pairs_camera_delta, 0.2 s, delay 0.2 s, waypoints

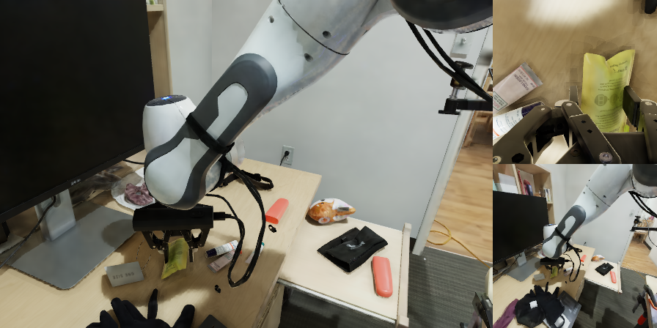R -144 197 720, -3 89 46, -99 2 -11, 46. Camera 536, 5 -89 -46

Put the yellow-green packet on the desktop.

position x=-7 y=+10 z=+0 rotation rx=-0.3 ry=+0.4 rz=+0.9 grip=-34
